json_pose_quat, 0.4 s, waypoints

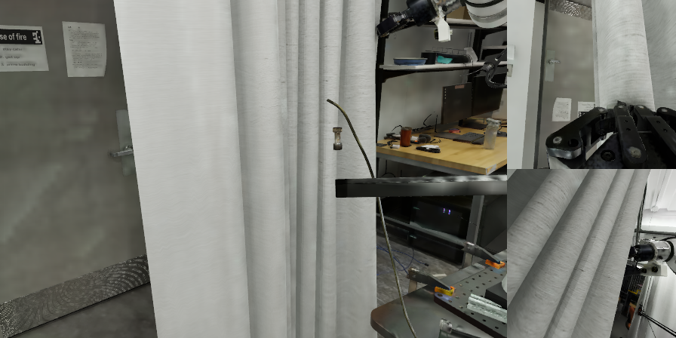R 476 70 579, 72 48 -50, -55 83 1, 6. Camera -302 865 548, 83 -47 -30, -50 -87 0
{"arm": {"position": [0.476, 0.070, 0.579], "rotation": [0.479, -0.247, 0.829, 0.147], "gripper": 0.006}}

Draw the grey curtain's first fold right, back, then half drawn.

{"arm": {"position": [0.482, 0.029, 0.579], "rotation": [0.485, -0.224, 0.836, 0.128], "gripper": 0.000}}
